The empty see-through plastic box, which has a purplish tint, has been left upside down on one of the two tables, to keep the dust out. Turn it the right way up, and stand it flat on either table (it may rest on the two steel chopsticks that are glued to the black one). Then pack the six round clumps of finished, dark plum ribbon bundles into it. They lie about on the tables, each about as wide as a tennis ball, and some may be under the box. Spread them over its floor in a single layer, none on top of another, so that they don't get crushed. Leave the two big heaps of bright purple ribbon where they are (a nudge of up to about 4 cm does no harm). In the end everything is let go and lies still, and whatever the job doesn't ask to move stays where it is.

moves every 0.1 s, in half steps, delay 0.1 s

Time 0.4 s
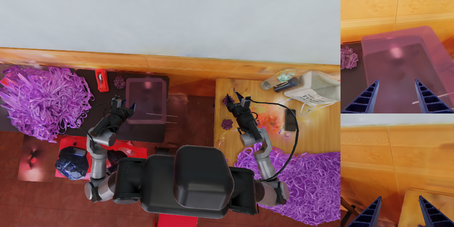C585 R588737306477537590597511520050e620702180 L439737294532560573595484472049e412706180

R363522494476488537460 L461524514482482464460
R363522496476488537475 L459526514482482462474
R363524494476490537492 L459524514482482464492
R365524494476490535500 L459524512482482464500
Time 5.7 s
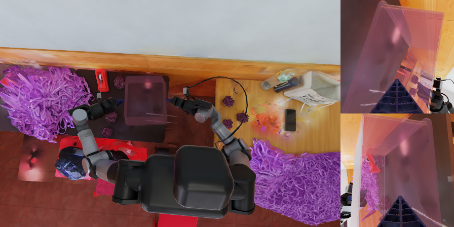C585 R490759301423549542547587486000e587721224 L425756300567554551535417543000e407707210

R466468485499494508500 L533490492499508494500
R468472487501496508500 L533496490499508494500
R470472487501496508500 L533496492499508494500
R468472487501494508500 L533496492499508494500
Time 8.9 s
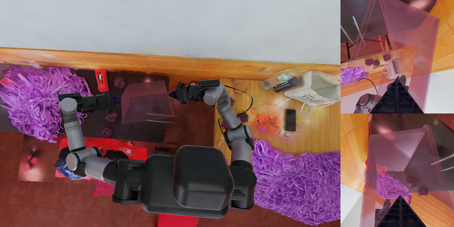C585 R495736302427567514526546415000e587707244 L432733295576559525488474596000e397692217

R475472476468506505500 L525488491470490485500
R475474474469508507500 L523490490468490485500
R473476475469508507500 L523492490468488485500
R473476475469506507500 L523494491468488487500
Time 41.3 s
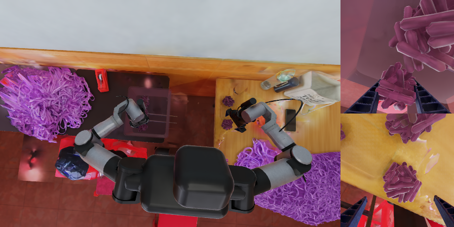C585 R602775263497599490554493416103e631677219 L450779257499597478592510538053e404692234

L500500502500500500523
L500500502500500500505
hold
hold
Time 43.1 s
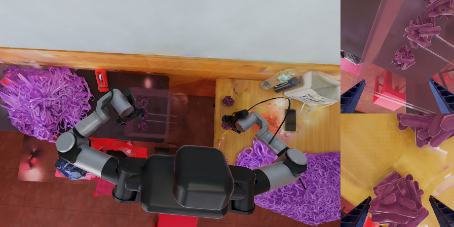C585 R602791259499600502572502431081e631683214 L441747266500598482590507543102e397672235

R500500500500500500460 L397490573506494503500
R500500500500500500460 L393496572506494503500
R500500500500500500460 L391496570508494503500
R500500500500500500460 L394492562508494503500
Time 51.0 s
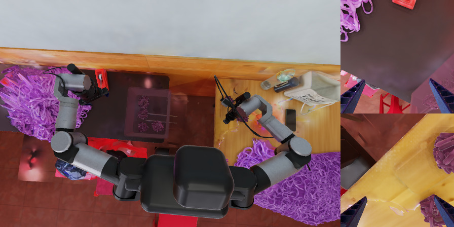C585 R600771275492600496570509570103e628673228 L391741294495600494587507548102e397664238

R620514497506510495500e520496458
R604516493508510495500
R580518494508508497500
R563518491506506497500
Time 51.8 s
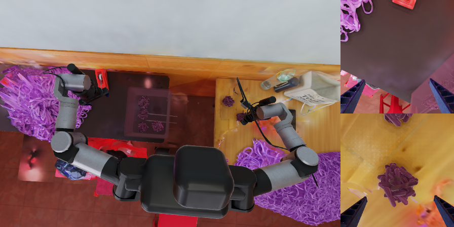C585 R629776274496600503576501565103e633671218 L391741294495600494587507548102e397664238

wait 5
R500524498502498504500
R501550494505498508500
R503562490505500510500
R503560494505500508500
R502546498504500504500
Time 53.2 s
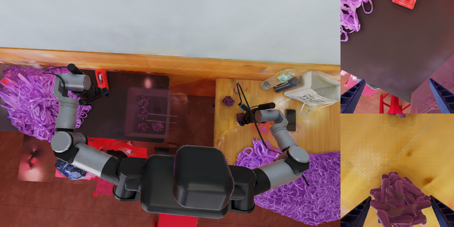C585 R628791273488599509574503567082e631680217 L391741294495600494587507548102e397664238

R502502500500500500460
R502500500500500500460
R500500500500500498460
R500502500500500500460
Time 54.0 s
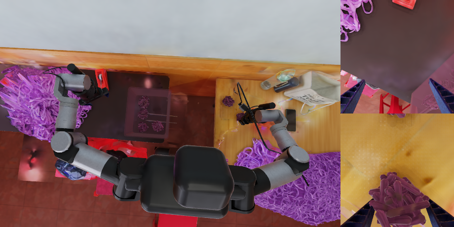C585 R629791273488599509574503567072e631680218 L391741294495600494587507548102e397664238

R480482504498498502490
R459464508499496506490
R424456520499494508490
R400460523497494510490
R378460525497492510490
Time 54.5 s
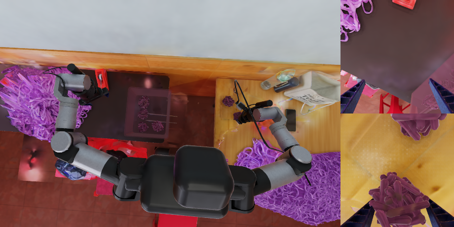C585 R615784276483598506573508568072e631677220 L391741294495600494587507548102e397664238

R376462521497492508490
R371458518497490508490
R375456513497490506490
R375452513499492506490
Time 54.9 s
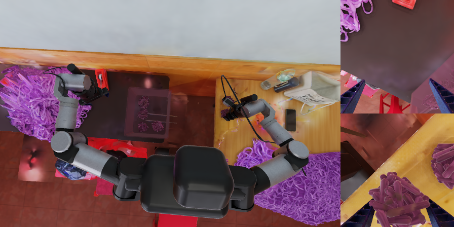C585 R593777279478598503570514570072e628678225 L391741294495600494587507548102e397664238

R374450511501492508490e476518535
R376448507501492508490e472520535
R376444507503492508490
R380442507503492506490
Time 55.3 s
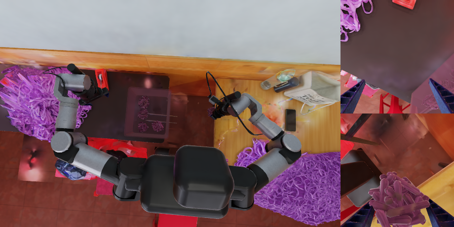C585 R568767280473596501566518573072e623681233 L391741294495600494587507548102e397664238

R380442505503492506490
R380442503505492506490
R381442499504492504490
R383444496504490504490
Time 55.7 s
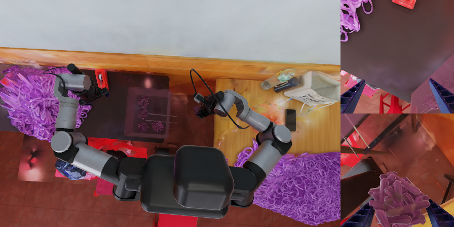C585 R543756281470595502563519575072e613682244 L391741294495600494587507548102e397664238

R383444498504490504490
R383446496506492501490
R381450497508494501490e407502548
R379460495508494501490e400504541
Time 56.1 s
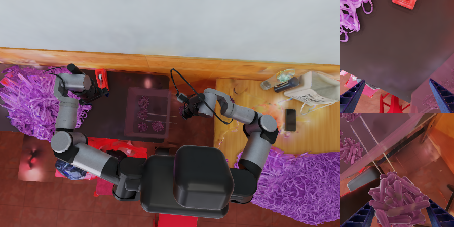C585 R518745280468595503559517579072e597682255 L391741294495600494587507548102e397664238

R375468495508494501490
R381502495510494499490
R387534492510494499490
R409574492508494499490
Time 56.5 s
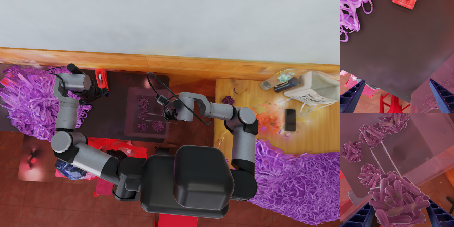C585 R489744278466594509555512583072e574684261 L391741294495600494587507548102e397664238

R429600493508494497490
R459612492506496495490
R475608493506494497490
R492592499506496497490
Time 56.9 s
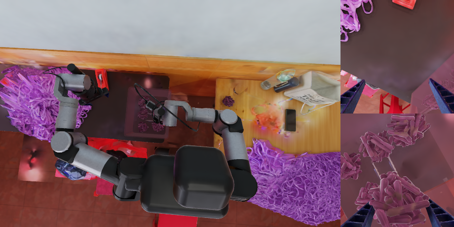C585 R478761277466593513552507585072e562690258 L391741294495600494587507548102e397664238

R498578498504496500490
R500556502
R502542500502498498490e494502497
R500520500502500498514e494494503
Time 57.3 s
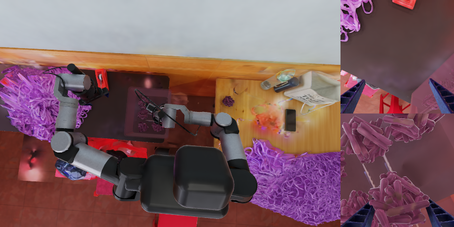C585 R477776277466593515549504587072e560696255 L391741294495600494587507548102e397664238

R502506502502500498512
R502500502500500500510
R504502502
R504502502
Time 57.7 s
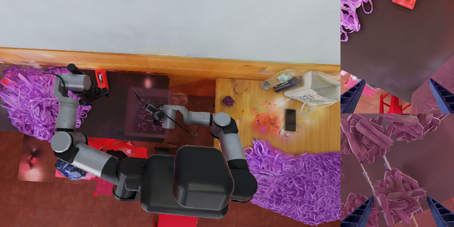C585 R477777277466593515549504587082e559696255 L391741294495600494587507548102e397664238

hold
hold
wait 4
R500472500
R502442500502502498500
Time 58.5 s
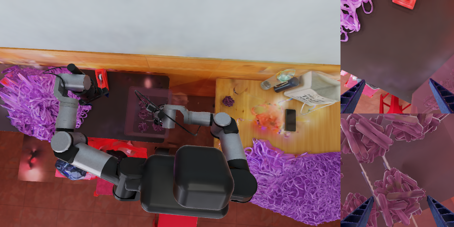C585 R478777277467593515549504587083e560695256 L391741294495600494587507548102e397664238

R511408509504504500500
R525392509504504500500
R554396518506504499521
R575404520504504500521
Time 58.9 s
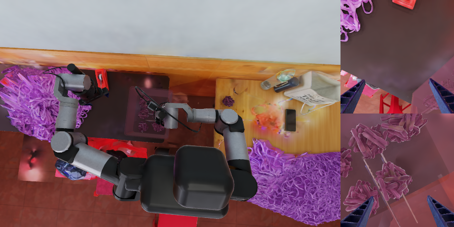C585 R484760279470594517553501585087e566688260 L391741294495600494587507548102e397664238

R599432526502506498511
R607452527502506500500
R615486526500508498500
R618506528500508498500
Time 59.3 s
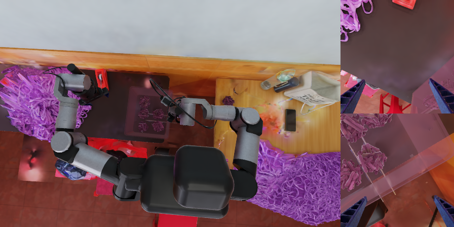C585 R506748284473594519557499582103e585681260 L391741294495600494587507548102e397664238

R617524526500508498500
R615530526500510500500
R615534524498510500500
R617536524498508498500
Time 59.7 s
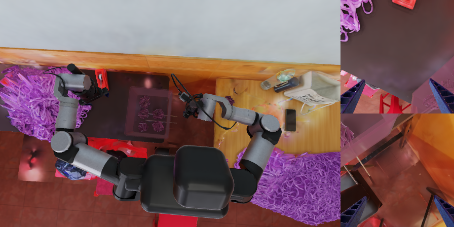C585 R531753290476595520561499579103e604680252 L391741294495600494587507548102e397664238

R617536526500510498500
R619536526500512498500e557504446
R621534523500510498500e551502446
R621534523500510500500
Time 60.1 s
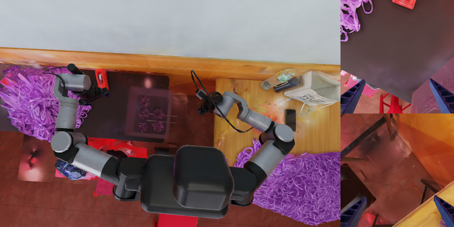C585 R559762295479595521566498575103e618679240 L391741294495600494587507548102e397664238

R623530523502512500500
R625528521502512500500
R625526519502510500500
R622526517502510498500
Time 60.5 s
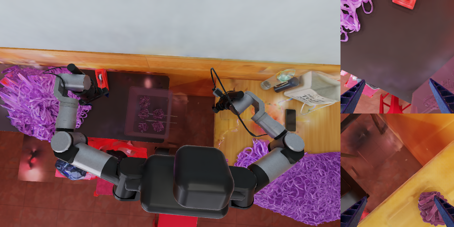C585 R581767298480595523570498571103e625677232 L391741294495600494587507548102e397664238

R606526515502510500500
R590526513502510502500
R570526511504508500500
R553524510504506500500
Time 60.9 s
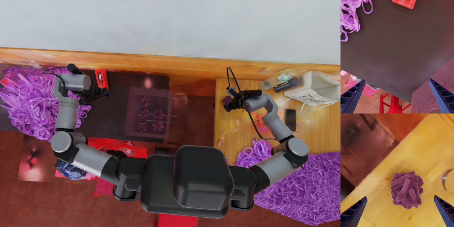C585 R601773300481595525574497568103e627677228 L391741294495600494587507548102e397664238

R525512507
R507502505e498512496
R494498505e498510498
R496500502
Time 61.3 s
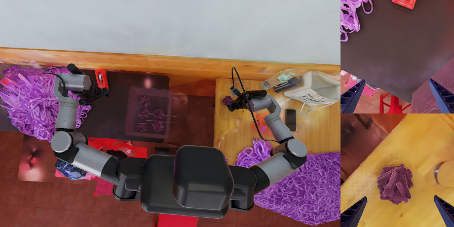C585 R607776301482595526575496566103e627679226 L391741294495600494587507548102e397664238

R496498504
R496498504
R496498504
R498498504
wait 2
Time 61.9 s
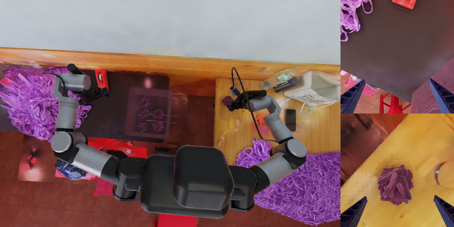C585 R606776301482595526575496566103e627680226 L391741294495600494587507548102e397664238

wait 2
R498526498500500502500
R496552496501498506500
R495566494
R498566498500502504500
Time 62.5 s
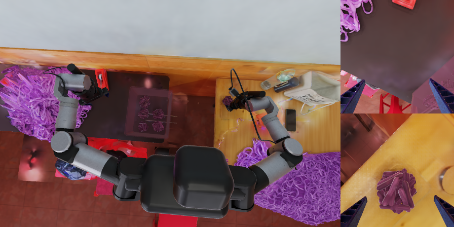C585 R605782302479594527574497567103e626683227 L391741294495600494587507548102e397664238

R496550502
R500538498
R498520500500500502460
R500508498500500502460
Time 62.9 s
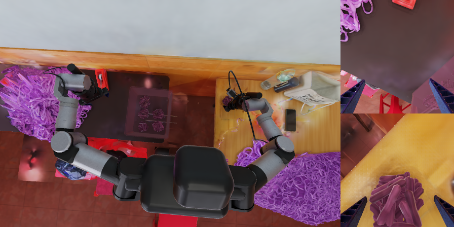C585 R604790303478593528574498567096e622689229 L391741294495600494587507548102e397664238

R504502498498502500460
R502502498498502500461
R500502498500500500469
R500500498500500500470
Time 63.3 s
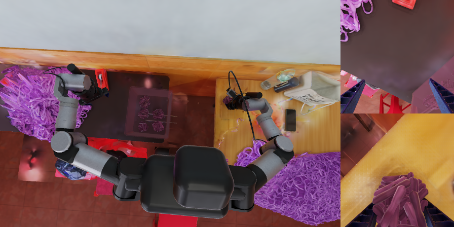C585 R604791303477593528574498567061e622689229 L391741294495600494587507548102e397664238

R500502496500500500471
R500502498500500500471
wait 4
R480478502498498502490
R462458504498496504490
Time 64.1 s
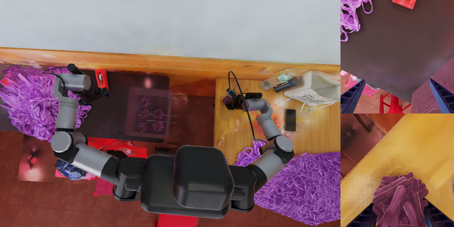C585 R604791302477593527574499567060e622689229 L391741294495600494587507548102e397664238

R427440514501492506490
R405436514501490506490
R385432514501488508490
R382432510501490506490
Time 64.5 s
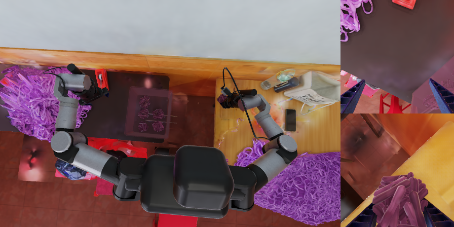C585 R589780303472593525571503570060e622685231 L391741294495600494587507548102e397664238

R378430509501490506490
R376432507501490506490
R380432505503490506490
R378432503503490506490e466506538
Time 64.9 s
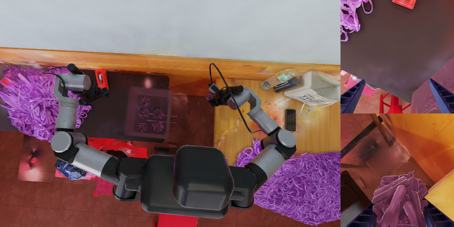C585 R565767304467592523567506574060e619683238 L391741294495600494587507548102e397664238

R377434501503492506490e458508541
R376430503505492506490
R378430503504492504490
R377434499504492504490
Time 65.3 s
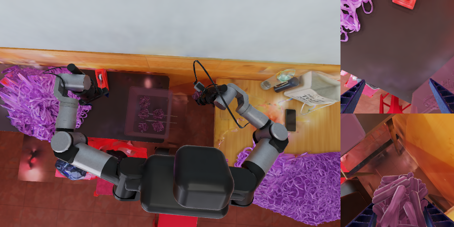C585 R540754304463591522564507577060e610683246 L391741294495600494587507548102e397664238

R377440497504492504490
R375442495504492504490
R375456493504492504490
R375468493506492503490
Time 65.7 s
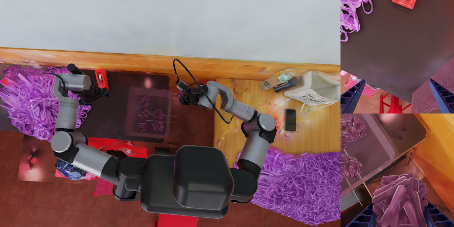C585 R511741302459589522559507581060e592682257 L391741294495600494587507548102e397664238

R376504491506494501490
R380534491504494502490e397528513
R400574486502496500490e409544498
R418596489504496500490
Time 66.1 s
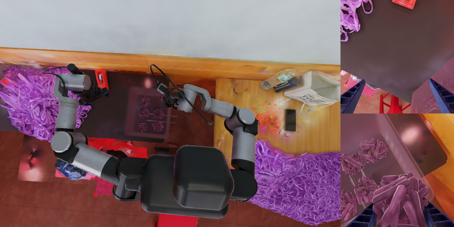C585 R486747300457587524555504584060e574686260 L391741294495600494587507548102e397664238

R442608488
R457604491502498498490
R479592496504498498490
R492580497
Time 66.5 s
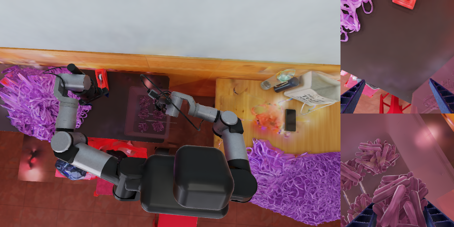C585 R477766298457587525553502585060e564693257 L391741294495600494587507548102e397664238

R500558500
R502540500502498500490
R502518502502498500514e498496502
R500508500500500500513e499492506
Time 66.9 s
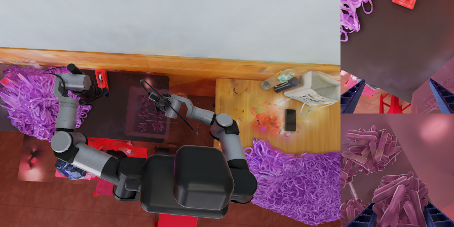C585 R476777298457587525552501586061e561698254 L391741294495600494587507548102e397664238

R501498506502500500510
R502498504
R500498504
R498496502
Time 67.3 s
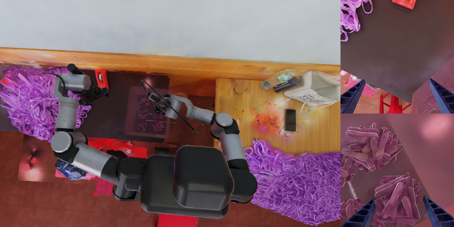C585 R476777298457587525552501586072e561697255 L391741294495600494587507548102e397664238

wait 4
R502470500
R502440500
R515406494498500502532
R531390485498498502532
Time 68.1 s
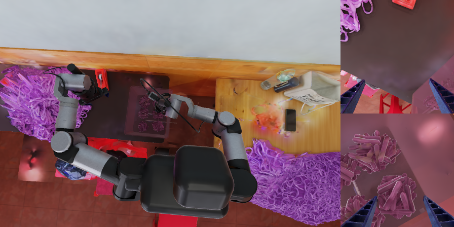C585 R478769298458587525552501585078e564693257 L391741294495600494587507548102e397664238

R548386481500498502519
R555388470
R555402472
R548414475500496502500
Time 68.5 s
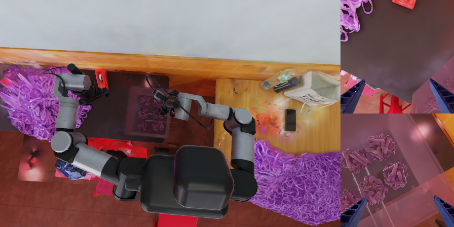C585 R488747293457587524552502585103e577685260 L391741294495600494587507548102e397664238

R538436480
R531450485
R515474490
R504490498
